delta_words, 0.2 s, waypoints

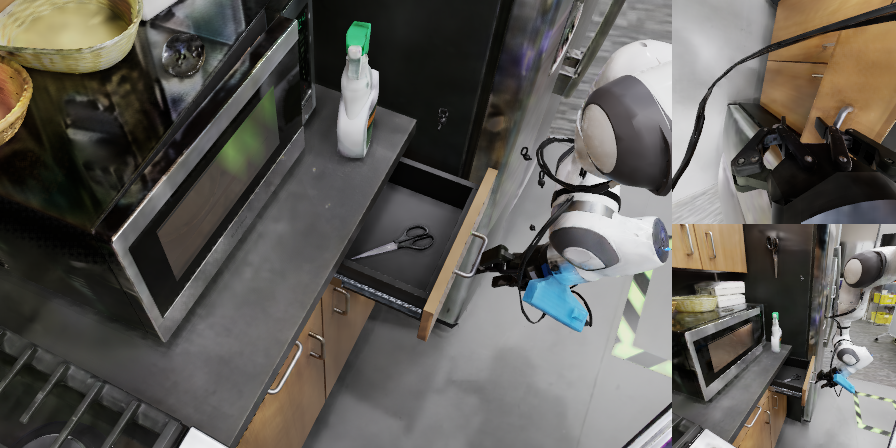R 286 1104 614, -58 77 25, -77 -63 13, 56. Camera 964, 0 83 55, 100 0 0

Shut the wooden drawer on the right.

R left 64 away 32 tipaway 1 tipleft 3
